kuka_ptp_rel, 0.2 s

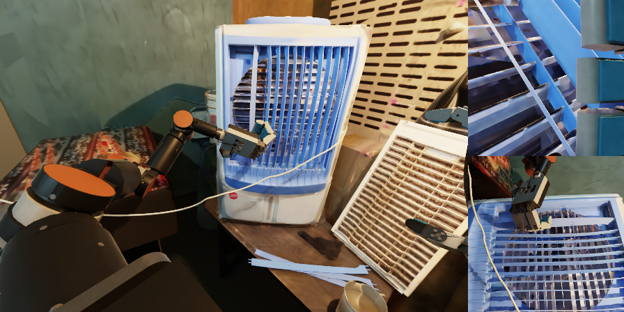R joints 164 -97 16 42 -123 -63 28, 524 1 582, 21 90 -38, -68 -14 -71, 142, tips -101 -34 149, -164 -201 127, -134 -218 125, -106 -238 122. L joints -136 -41 -91 77 -97 -83 -16, 716 531 510, 84 37 39, 37 -93 8, 5, tips -100 75 129, -81 86 111, -55 100 109, -29 113 99. Torso joints 455. Base. Head 45 26. Camera 105 32 780, 63 64 -44, 71 -70 1

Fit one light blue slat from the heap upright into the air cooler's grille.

R: GRIP(141.5)
L: PTP_REL {A1 -1.25, A2 -0.70, A3 0.46, A4 -3.45, A5 -2.16, A6 -3.09, A7 4.79}
L: GRIP(7.1)
L: SET_index({index_x -0.6, index_y 1.1, index_z 1.3})
L: SET_middle({middle_x -0.6, middle_y 1.1, middle_z 1.3})
L: SET_ring({ring_x -0.5, ring_y 1.1, ring_z 1.5})
